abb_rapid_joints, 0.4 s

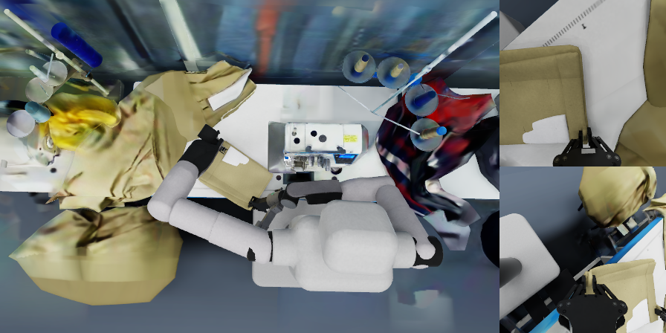R joints 40 1 -95 -95 -25 28 51, 123 246 34, -12 53 -84, 52 75 41, 11. L joints -84 69 119 -87 112 -46 17, 374 395 25, 11 -7 -99, 55 84 0, 9. Camera 79 250 1416, 15 1 -99, 3 -100 0
T_ROB_R: MoveAbsJ [39.9,1.1,-95.1,-95.0,-24.6,27.9,50.8], vmax, fine, tool0;
T_ROB_R: g_MoveTo 11.5;
T_ROB_L: MoveAbsJ [-84.1,69.2,118.9,-87.4,112.4,-46.0,16.9], vmax, fine, tool0;
T_ROB_L: g_MoveTo 9.4;

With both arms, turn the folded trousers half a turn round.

T_ROB_R: MoveAbsJ [38.5,0.9,-94.9,-95.2,-25.0,29.7,49.3], vmax, fine, tool0;
T_ROB_R: g_MoveTo 0.0;
T_ROB_L: MoveAbsJ [-84.5,68.4,119.4,-87.1,114.2,-45.2,18.3], vmax, fine, tool0;
T_ROB_L: g_MoveTo 0.0;
